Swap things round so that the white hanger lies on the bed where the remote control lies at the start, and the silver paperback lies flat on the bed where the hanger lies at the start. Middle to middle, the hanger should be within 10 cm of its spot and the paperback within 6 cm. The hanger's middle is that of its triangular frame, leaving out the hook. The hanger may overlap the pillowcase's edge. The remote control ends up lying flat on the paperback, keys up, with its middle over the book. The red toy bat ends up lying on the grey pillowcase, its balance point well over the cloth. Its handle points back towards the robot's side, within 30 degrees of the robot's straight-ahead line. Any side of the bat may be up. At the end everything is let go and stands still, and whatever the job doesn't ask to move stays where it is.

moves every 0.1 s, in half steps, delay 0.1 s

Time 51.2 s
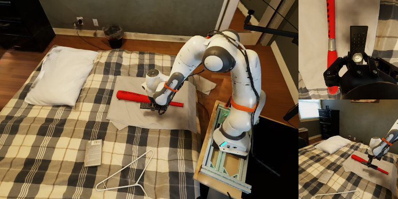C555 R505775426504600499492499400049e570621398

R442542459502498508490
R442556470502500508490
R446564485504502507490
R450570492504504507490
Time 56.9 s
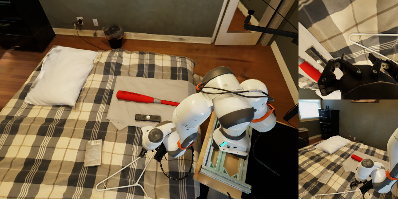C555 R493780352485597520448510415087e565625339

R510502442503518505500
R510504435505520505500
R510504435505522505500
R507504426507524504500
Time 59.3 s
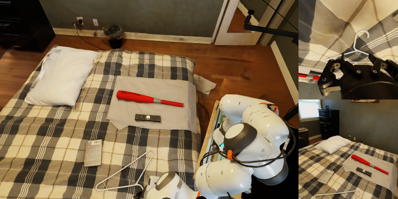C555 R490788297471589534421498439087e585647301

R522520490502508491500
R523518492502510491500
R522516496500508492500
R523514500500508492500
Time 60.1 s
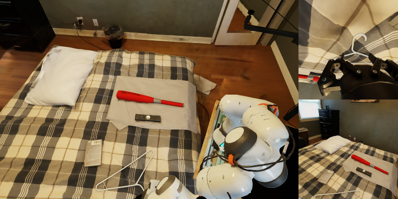C555 R491789295471589535420497440087e586649299

R520508505499504490500
R516504504500502492500
R507500502
hold
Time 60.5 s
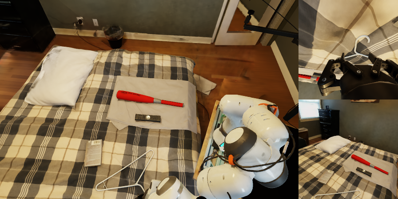C555 R493791296474589537418500442087e586649299

R498496501
R500496500
R501494498
R503494497
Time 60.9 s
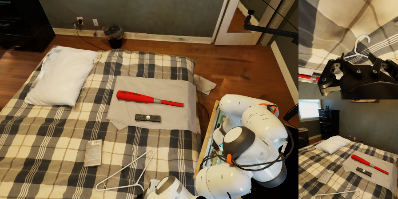C555 R493791296475590536419501442087e585649300

R505496497
R504498499
hold
R501500504
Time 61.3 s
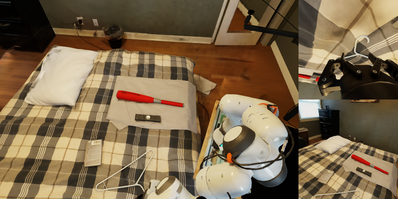C555 R493790295475590536419501442087e585648300

R502500506
R501500504
R501500504
hold
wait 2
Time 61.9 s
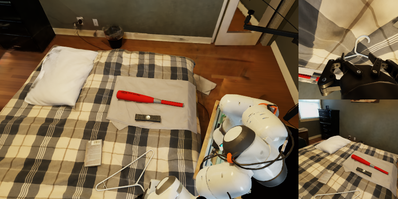C555 R493790296476590536419501442087e585648300

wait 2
R496510501501500502460
R494520500501500502460
R492528500501500502460
R492528500499500502464
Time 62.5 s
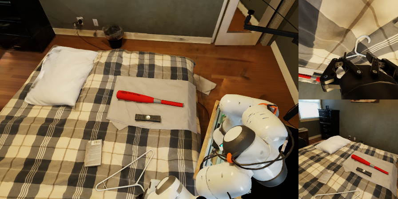C555 R494791296476590536419502442063e585649300

R487532499499498502475
R483534498499498504485
R481536497499498504495
R480540495
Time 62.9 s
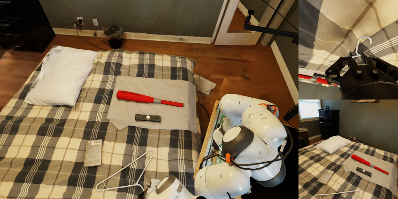C555 R494792297477590536418502442037e584649300

R478540493
R477536492
R477530492
R479526491
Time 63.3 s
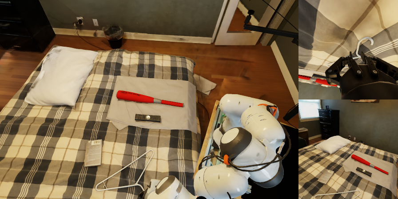C555 R494795297476590537419502442037e583651300

R481522491
R483522490
R485520491
R488516495
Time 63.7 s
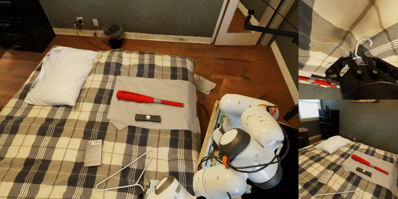C555 R492796296475590536419501441037e583653299

R493510498
R498504499
hold
R502494499
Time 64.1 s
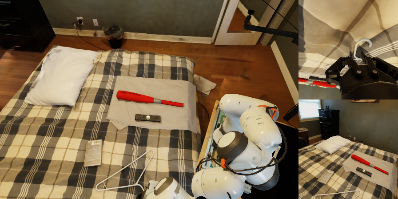C555 R491799296474590536419500441037e582655299

R504494499
R504494501
R504494501
R504494501
R504494501
R504494501
R504494501
R504494501
R505496503
R505496503
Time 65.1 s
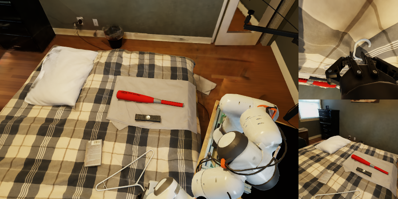C555 R491798295474590536419500441037e582655299

R505498505
R505498503
R503500503
hold
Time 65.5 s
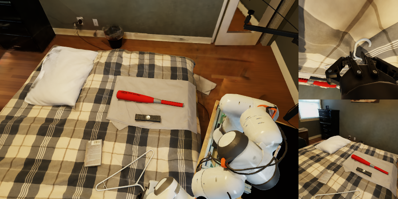C555 R491798296474590536419500442037e582655299

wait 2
R501504498
R501510498
R501514498
R500516500
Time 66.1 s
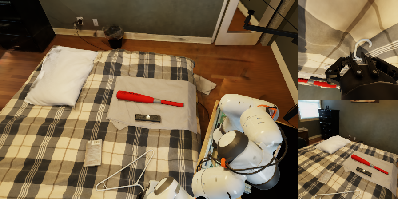C555 R492798296475590536419500442037e582655299

R496518501
R494522502
R492524502
R490528503
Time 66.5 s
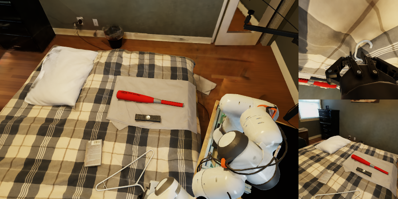C555 R493799295475590535419501441037e582655299

R490530503
R488532503
R485532500
R483534498
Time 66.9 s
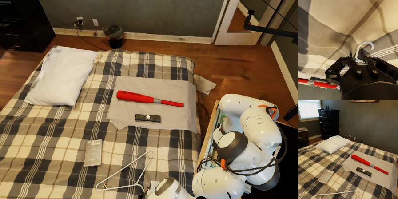C555 R494800296476590536419502441037e582655298

R482534496
R480536495
R478536495
R500500500500500500500
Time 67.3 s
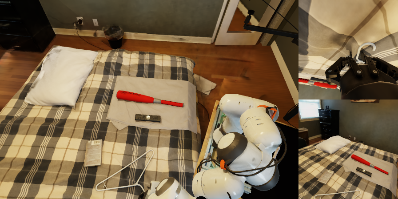C555 R494801296476590536419502441037e582656298

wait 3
R500498500500500500462
R500498500500500500462
R500498500500500500465
R501500502500500500476
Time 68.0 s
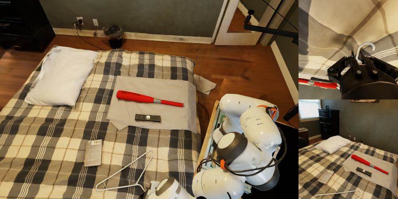C555 R494801296476590536419502441013e582656298

R501500502500500500486
R501500502500500500492
R500500500500500500492
R500476500500500500492
R498454501
R498410501
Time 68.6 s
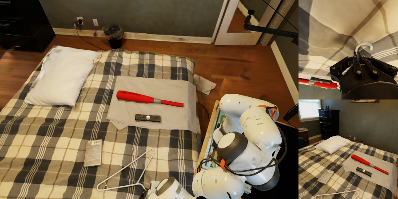C555 R494800296476590536419502441008e583654299

R499370502
R488350518501492496492
R478342533500486494492
R461382556499476490492
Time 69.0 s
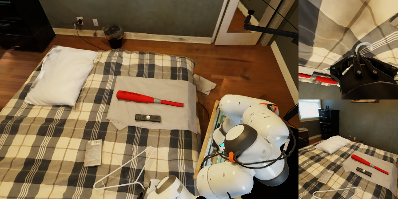C555 R492783296475590535420501440008e585644303

R447424572499472488492
R436460579499468488492
R443482558498474492492
R438494549497470495492
